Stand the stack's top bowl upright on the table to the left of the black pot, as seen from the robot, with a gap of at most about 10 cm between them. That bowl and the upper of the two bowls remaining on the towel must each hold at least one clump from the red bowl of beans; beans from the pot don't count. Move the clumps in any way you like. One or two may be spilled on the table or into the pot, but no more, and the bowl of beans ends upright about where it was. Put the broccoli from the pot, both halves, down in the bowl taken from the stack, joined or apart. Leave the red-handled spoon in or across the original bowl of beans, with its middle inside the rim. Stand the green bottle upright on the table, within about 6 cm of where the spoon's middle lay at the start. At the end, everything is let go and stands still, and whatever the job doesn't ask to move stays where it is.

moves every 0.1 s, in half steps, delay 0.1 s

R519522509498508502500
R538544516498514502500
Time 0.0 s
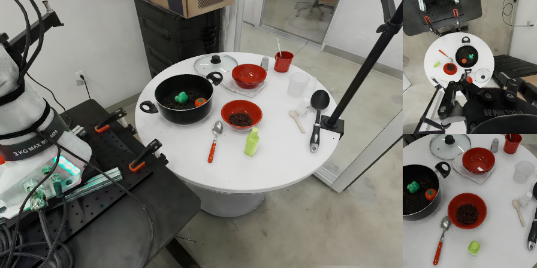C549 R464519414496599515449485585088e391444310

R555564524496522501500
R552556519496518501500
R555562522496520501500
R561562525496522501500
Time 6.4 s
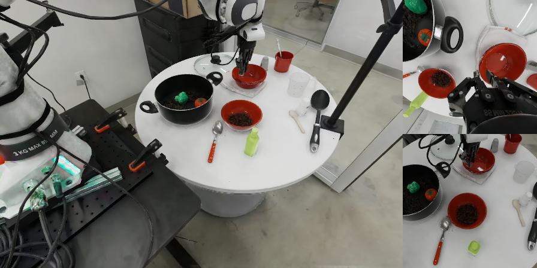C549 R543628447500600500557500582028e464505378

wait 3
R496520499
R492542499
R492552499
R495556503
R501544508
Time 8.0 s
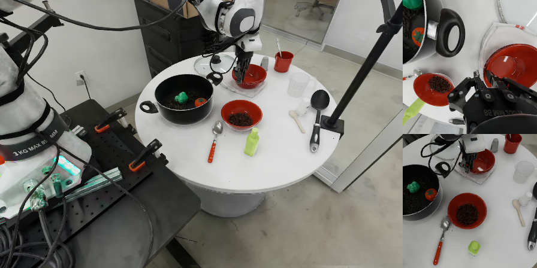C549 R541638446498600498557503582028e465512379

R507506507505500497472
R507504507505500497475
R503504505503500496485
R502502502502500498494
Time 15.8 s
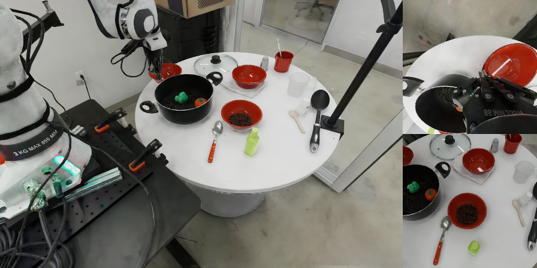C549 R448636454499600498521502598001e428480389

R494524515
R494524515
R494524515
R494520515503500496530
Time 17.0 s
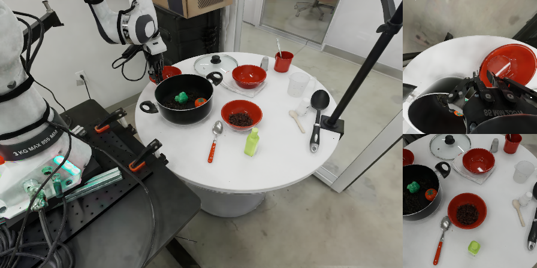C549 R447641455500600499522501598031e428484391

R497500504
R498498502
R498496502
R496498499
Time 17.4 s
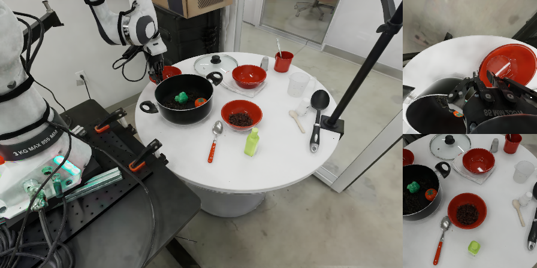C549 R447641456500600500522500598031e428484392

R496498499
hold
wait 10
R507452493
R514406488
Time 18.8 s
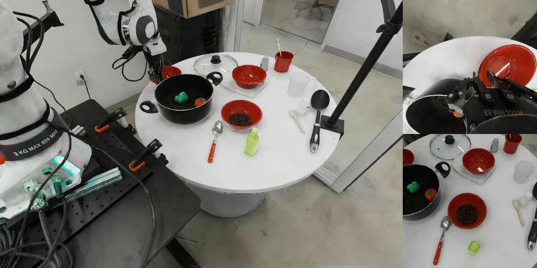C549 R447641456500600500522500598031e428483391

R538374471500496500500
R557356452498490500500
R568376435496486501500
R571404427496484501500
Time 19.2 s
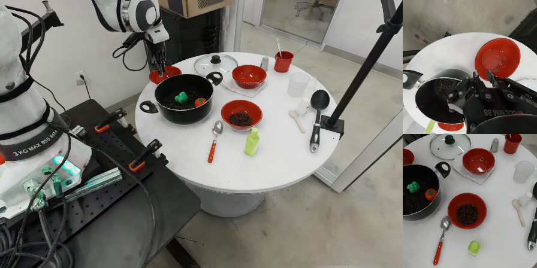C549 R452629456501600502522498598031e429476386

R567432427496482501500
R543460441496486501500
R542474445496484501500
R548480446496484501500
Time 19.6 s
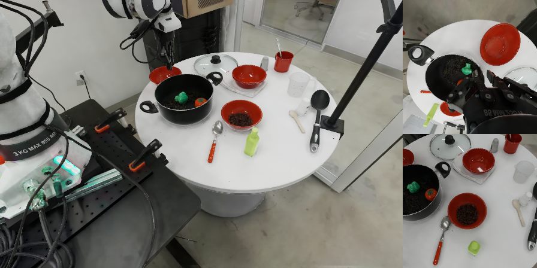C549 R464617448501600502517498599031e433467376

R561478442496482501500
R549480452496486501500
R553484451496486501500
R556488449498484502500
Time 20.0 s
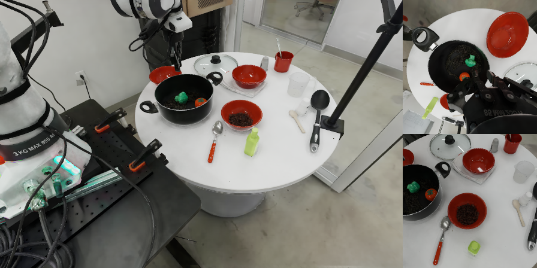C549 R474615441501600501511499599031e437465372

R564490444498482502500
R549492454498486502500
R553494453498486502495
R555498455498484502495
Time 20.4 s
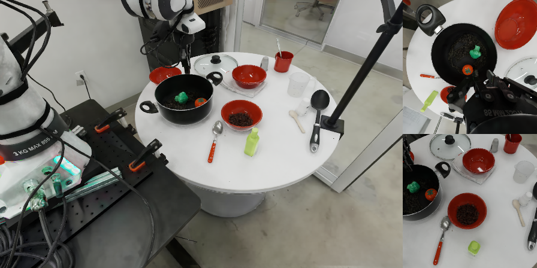C549 R483615435501600501507499600031e440465369

R564500450498482502500
R552500461498486502500
R556506459498486502500
R560510462498484502500
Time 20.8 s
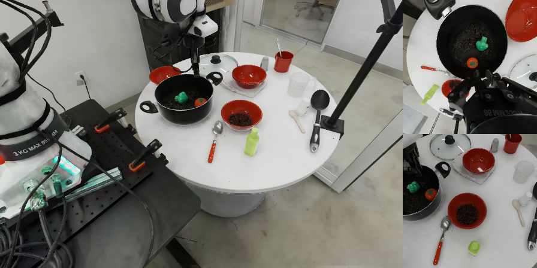C549 R492615429501600501502499600026e444465366

R570516459498482502500
R559516470498486502500
R563522471498486502500
R567526469497484504500
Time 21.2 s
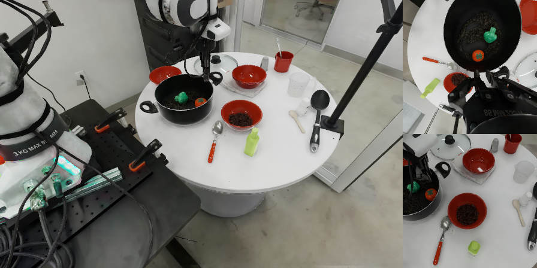C549 R503615421501600501496499600026e449466363

R573530466497482504500
R560526472497486504500
R565530471498486502495
R567534471498484502495
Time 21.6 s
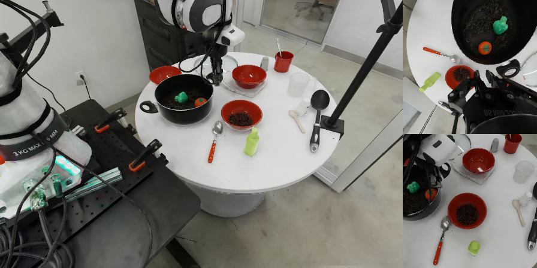C549 R512618415501600501491499600026e454468361

R573536466498482502500
R560532474497486504500
R562534472497486504500
R567538471497484504500
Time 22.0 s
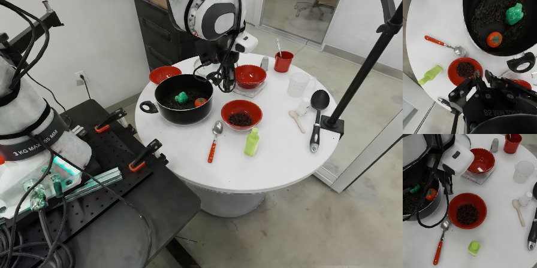C549 R521621410501600501486499599021e459472359

R571540470498484502500
R560536474498486502500
R553540479498486502500
R542538486497486504500
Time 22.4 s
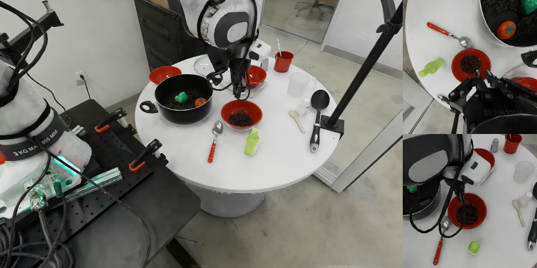C549 R531625404501600501481500598021e465476357

R538536489497488504500
R534534491497488504500
R529530492500490502500
R525526495500490502500
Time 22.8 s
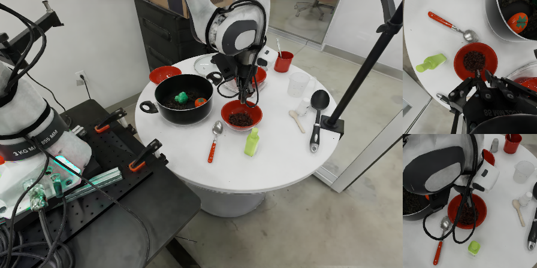C549 R536629401501600500478500598021e468480356

R521522497498492502500
R521520497498492502500
R521520497498492502500
R519520495498492502500
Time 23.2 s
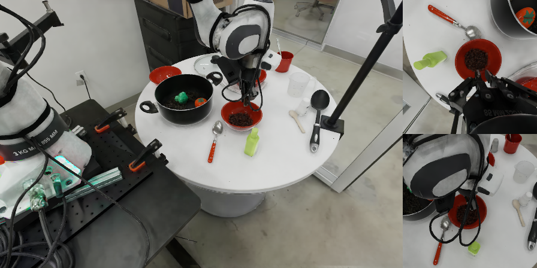C549 R538631400501600501477500597021e470483356

R515518496498492502500
R510516497497492504500
R508512501497492504500
R506510503498494502500
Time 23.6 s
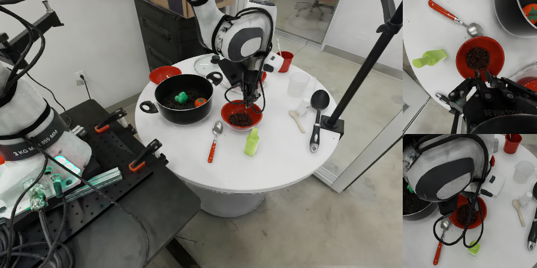C549 R540632399501600501476500597021e471484356

R506508503498494502500
R504508503498494502500
R504508503
R502506502
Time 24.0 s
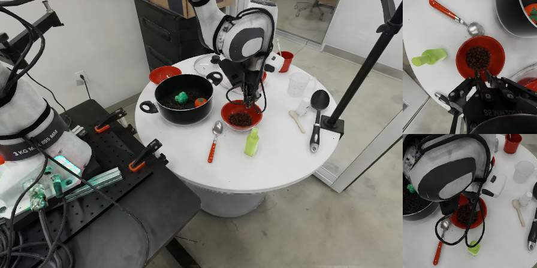C549 R540633400500600500474500597021e471485356

R502504500
hold
hold
hold
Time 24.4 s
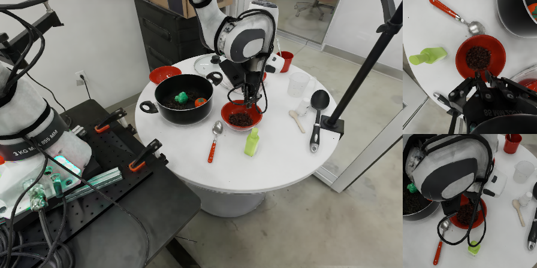C549 R540634400500600500473500596021e472486356

hold
R486512496496500516500
R475526492492500531500
R473540494490502541500
R478550499491502547500
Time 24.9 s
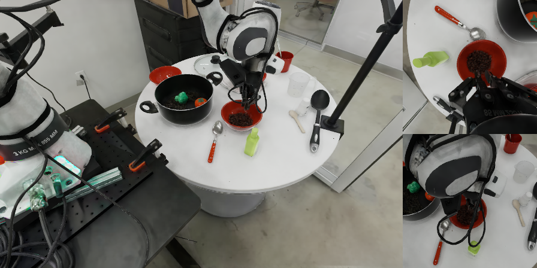C549 R537635398491599495472502596021e473488356

R486560502493504550500
R491566507493504550500
R500554512497504536500
R505554519501504522500
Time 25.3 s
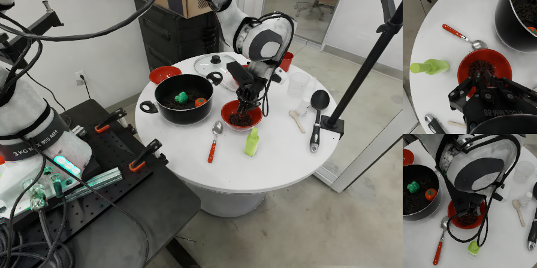C549 R533641395468594487471503596021e478499356

R505548521504504515500
R501540518505504511500
R502528516505506507500
R502524514505506505500
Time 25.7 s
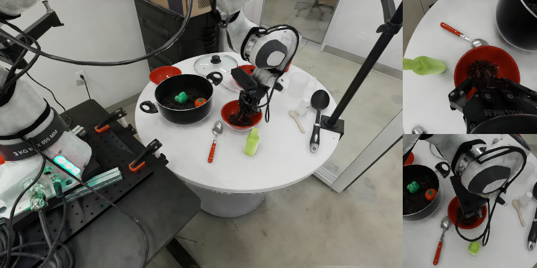C549 R533647396461591485471503596021e480509357

R500520514506504503500
R500516514506504503500
R498514514506504503500
R500512514506504503500
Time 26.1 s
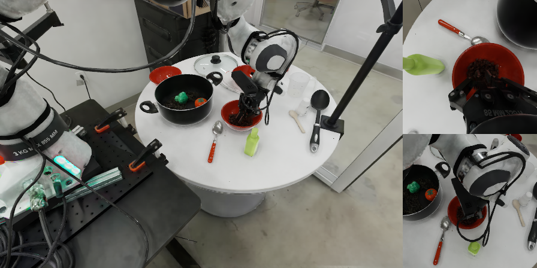C549 R533650396460591486471503596021e480513357

R498510512506504503500
R498510512506504503500
R498512512506504503500
R498512512506504503500
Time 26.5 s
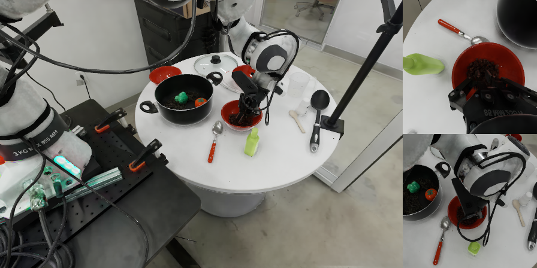C549 R533650396460591486471503596021e481513357

R498514512506504501500
R498514512506504501500
R496516512506504501509
R496516512506504501509
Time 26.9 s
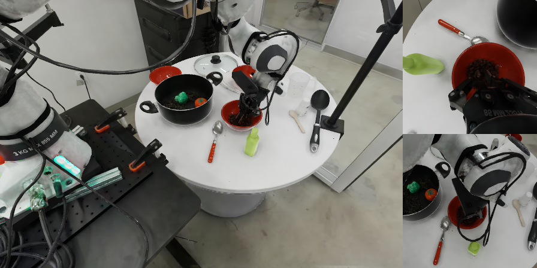C549 R533650396460590486471503596021e481514357

R496518512506504501516
R497518510506504501509
R497518510506504501516
R499516510506504501509
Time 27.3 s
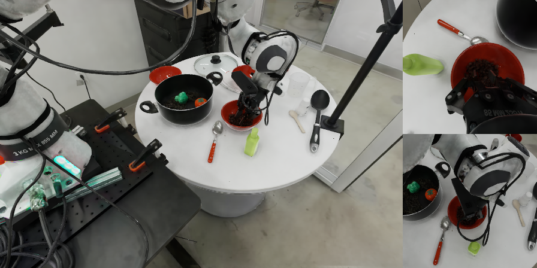C549 R533651396459590486471502596040e481514357

R499516510506504501506
R501514508504504499500
R501514508
R501514508
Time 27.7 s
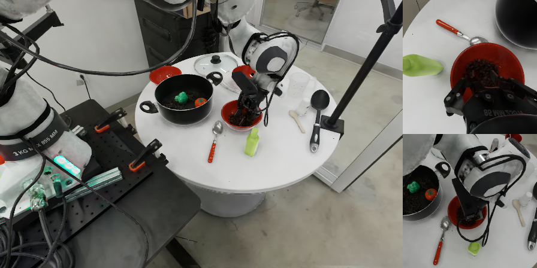C549 R533651396459590487472501596049e481514357

R501514508
R501514508
R501514508
R501514508
R501514508502502498509
R501514508502502498509
R501514506502500498506
R504512501
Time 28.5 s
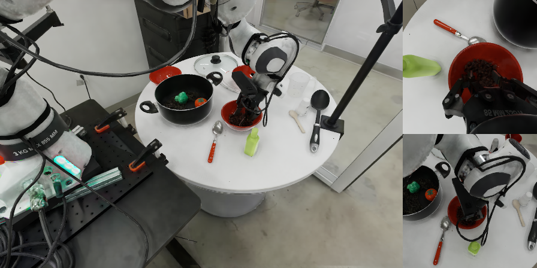C549 R532651397458590488473500596058e481515357

R504512501
R504512501
R504512501
R504512501
R504512499
R502508498
R502508498
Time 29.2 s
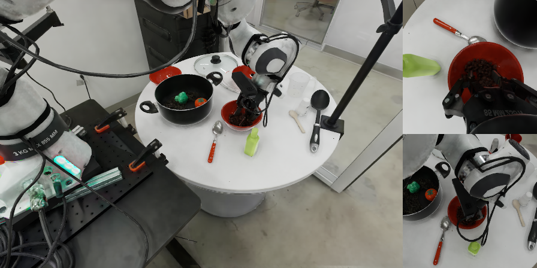C549 R533652398458590489473500596058e481515357

R502508498
R502508498
R502508498
R500508498
R500510498
R500510498
R500510498
R500510498
R500510498
R500510498
R498510498
R498510498
R500496498
R502480498
R502480498
R500480498
R500480498500500498464
R500480498500500498464
R498482498500500500467
